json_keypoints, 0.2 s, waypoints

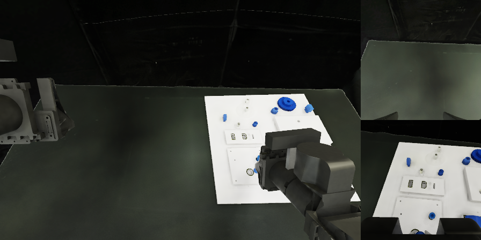R 299 -216 67, 77 8 -63, 11 -99 1, 13. L 330 253 234, 75 0 -67, 1 -100 1, 73. Camera 136 -12 539, 56 1 -83, 0 -100 -2
{"right": {"points": [206.7, -225.9, 142.4, 297.7, -199.7, 66.9, 301.3, -232.6, 67.1]}, "left": {"points": [240.9, 252.9, 314.0, 330.7, 206.6, 234.4, 329.9, 299.3, 233.6]}}

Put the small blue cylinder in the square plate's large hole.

{"right": {"points": [206.0, -221.1, 138.0, 294.7, -200.4, 59.2, 297.3, -220.2, 59.5]}, "left": {"points": [240.9, 252.9, 313.8, 330.7, 206.7, 234.2, 329.9, 299.3, 233.4]}}
